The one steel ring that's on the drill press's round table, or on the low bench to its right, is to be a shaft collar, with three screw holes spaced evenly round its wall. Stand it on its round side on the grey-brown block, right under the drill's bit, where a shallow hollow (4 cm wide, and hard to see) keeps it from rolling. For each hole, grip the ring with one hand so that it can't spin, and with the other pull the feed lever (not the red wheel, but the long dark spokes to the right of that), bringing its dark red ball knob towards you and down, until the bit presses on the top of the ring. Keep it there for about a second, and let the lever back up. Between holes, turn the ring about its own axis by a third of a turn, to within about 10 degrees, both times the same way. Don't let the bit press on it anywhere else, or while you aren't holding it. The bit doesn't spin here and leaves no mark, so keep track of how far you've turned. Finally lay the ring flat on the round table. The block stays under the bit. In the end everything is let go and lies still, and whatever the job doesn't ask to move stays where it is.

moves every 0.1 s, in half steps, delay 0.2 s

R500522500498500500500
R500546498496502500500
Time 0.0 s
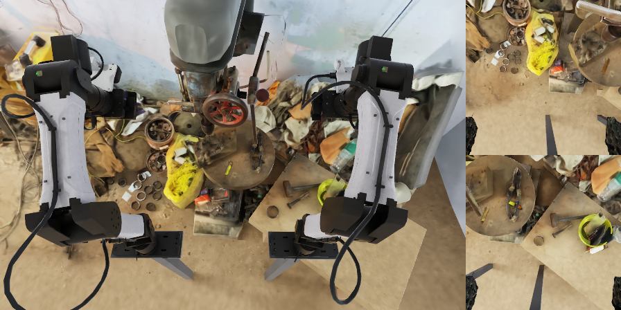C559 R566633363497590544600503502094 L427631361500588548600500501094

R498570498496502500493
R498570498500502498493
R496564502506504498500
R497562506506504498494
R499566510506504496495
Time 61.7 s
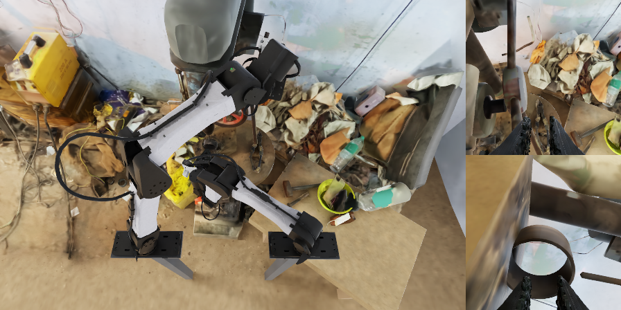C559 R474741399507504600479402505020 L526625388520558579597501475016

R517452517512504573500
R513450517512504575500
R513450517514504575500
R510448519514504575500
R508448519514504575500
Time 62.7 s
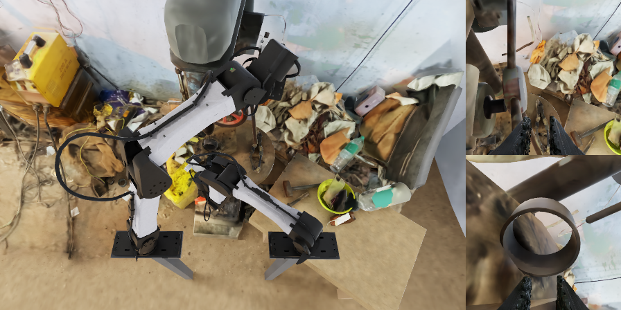C559 R480743398509505599552414500020 L526625388520558579597501475016

R506460518512502573500
R506464520510502573500
R506466520510502571500
R506470522510502571500
R506474522508502570500
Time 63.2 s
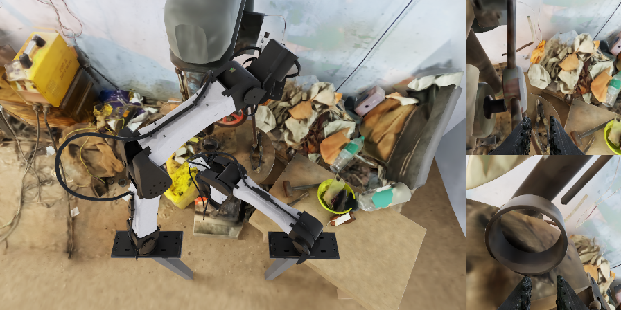C559 R481743398509506599579439496020 L526625388520558579597501475016

R506476522508502568500
R506480522506502568500
R504484520506502566500
R504488518506502566500
R501488516504502548500
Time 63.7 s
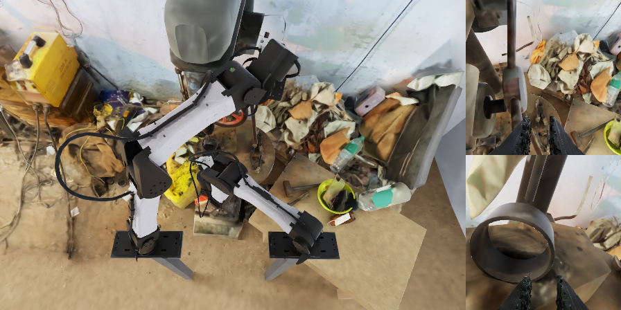C559 R482743399509506599596474493020 L526625388520558579597501475016

R501486516503502530500
R503486516501502516500
R501486516501500508500
R501486516
R501486516
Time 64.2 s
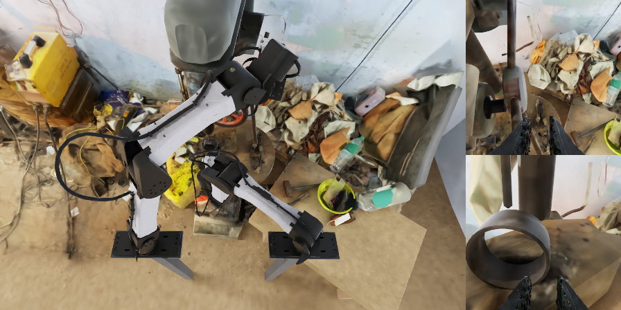C559 R482744399508506599600496492020 L526625388520558579597501475016

R501484514
R499484510
R497486508
R497486506
R496486504
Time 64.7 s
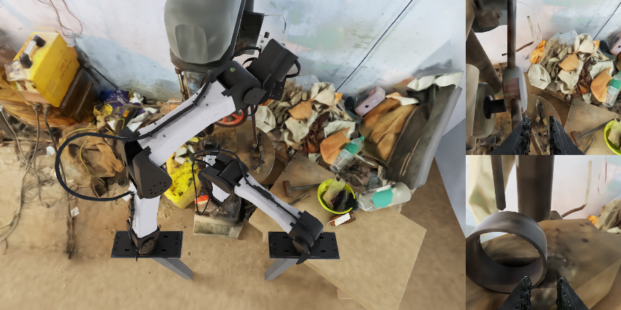C559 R483744400508506599600498492020 L526625388520558579597501475016

R496488504
R496488502
R498492498
R500498496
hold
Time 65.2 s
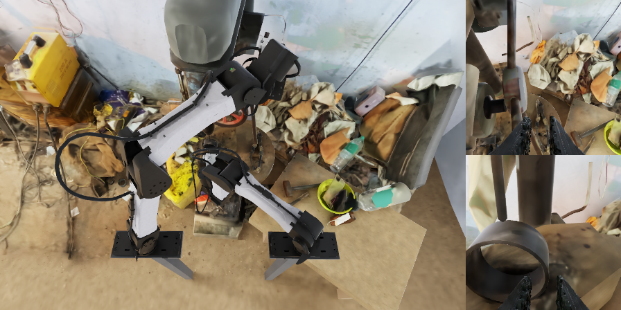C559 R482742402508506599600498492020 L526625388520558579597501475016

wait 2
R500500504
R503500510
R501500516500500502495
R500500520500500502495
R500498518
R495498514
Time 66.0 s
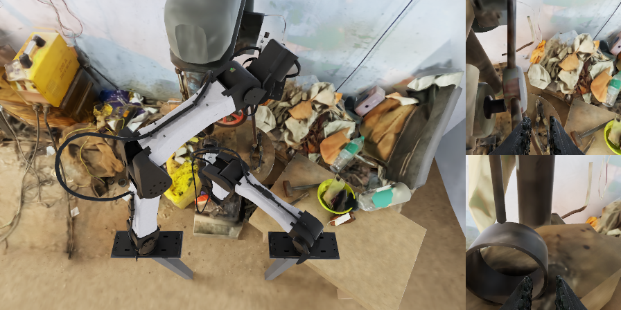C559 R483742402508507599600498492017 L526625388520558579597501475016

R493498509
R493498509
R493496509
R493496509
R495498506
R498502504
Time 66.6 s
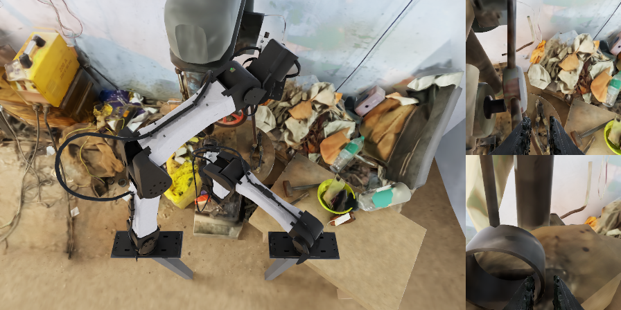C559 R483742403509507599600497492016 L526625388520558579597501475016

hold
R502504500
R502504500
R502504498
R502504498
R502504498
R502504498
R502504498
R502504498
R502504498
R502504498
R502504498
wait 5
R502504500
R504504502
R504504502
R504504502
R504504502
R502504500
R502504500
hold
hold
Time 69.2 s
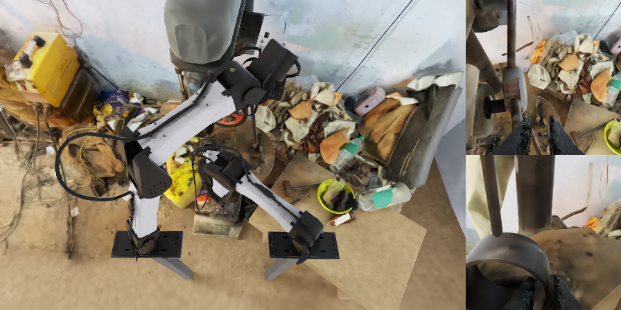C559 R482742405508506599600499492016 L526625388520558579597501475016

hold
hold
hold
R500502500500500500484
R500500500500500500484
R500498500500500500495
R500498500500500500495
R500498500500500500495
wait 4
L498520482
R500496500 L497540466
L496560452
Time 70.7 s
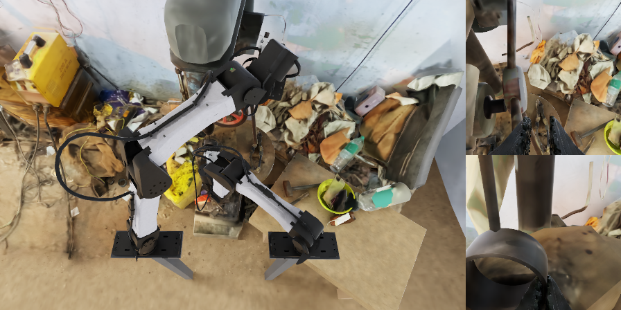C559 R483742404508507599600498492006 L526626388520558579597501475016

L495572444
L497584442495502506500
L497598446493502509500
L496610452491502509500
L498618456491502509500
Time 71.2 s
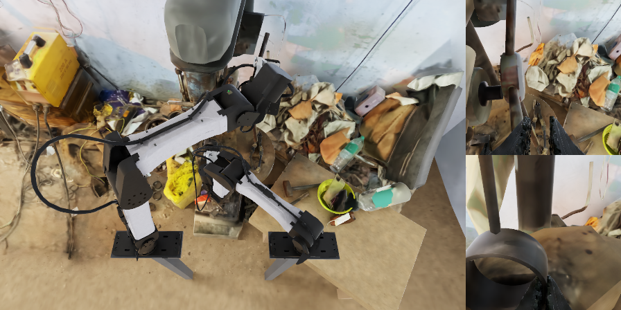C559 R483742404508507599600498492006 L524633382521553582597498476016

L499628466489502511500
L500632474489502511500
L500630478491502509500
L499626486491502509500
L499618490491502509500
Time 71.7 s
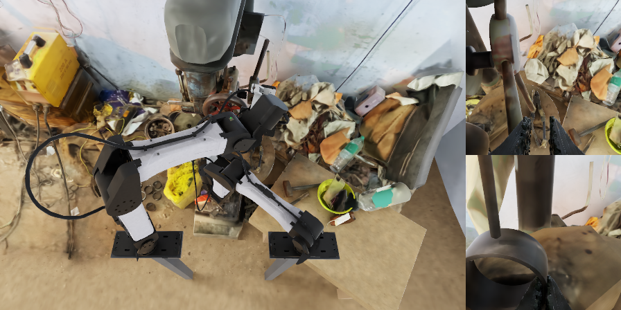C559 R483742404508507599600498492006 L524647377521553582597498476016

L500610496491502511500
L503596494491502511500
L504590496491504511500
L504582498491504509500
L504576500493504509500
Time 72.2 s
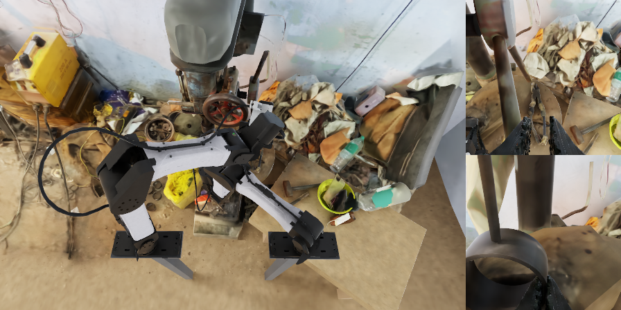C559 R483742404508507599600498492006 L524662376521553582597498476016

L504574500491504509500
L504570502491504507500
L502562498491504507500
L502564498491506507500
L500566498489506509500
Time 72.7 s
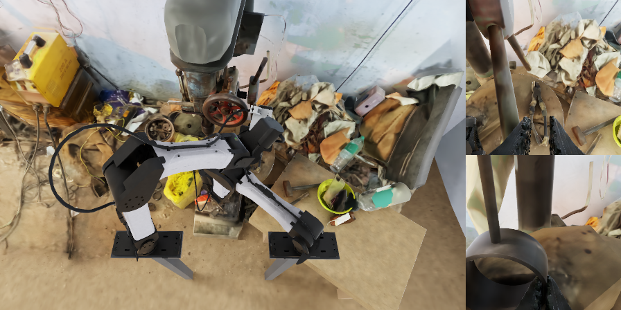C559 R483742404508507599600498492006 L524667377520553583597499477016

L500570498489506509500
L500570496489506511500
L497568490487506513500
L497566488487506515500
L495562486485506515500
